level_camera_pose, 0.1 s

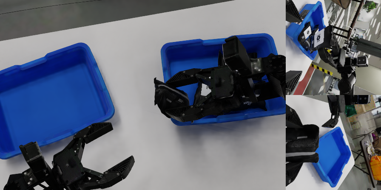R 58 733 235, -88 47 -4, 8 22 97, 70. L -37 734 141, 85 9 51, 51 -35 -79, 96. Camera 921, 0 95 32, 100 0 0
R515683309412547496508522597070 L491683285585509551551465421096

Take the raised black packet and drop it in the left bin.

R512682304406533496506530595030 L495685287589508545545463419095
